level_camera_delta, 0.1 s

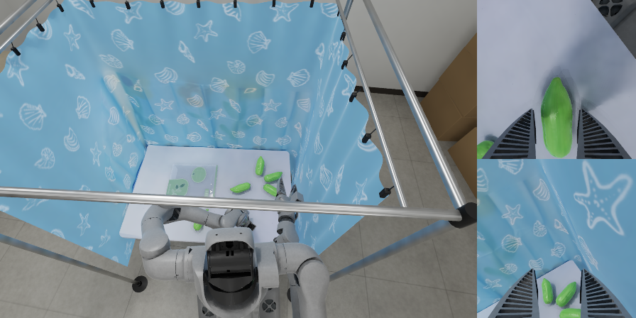R 218 1073 555, 16 37 92, 85 42 -32, 71. L 1 1378 485, 10 95 29, -63 29 -72, 68. Camera 1417, -2 84 55, 100 2 0

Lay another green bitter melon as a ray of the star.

R500500500500500500501 L502503498499500500491
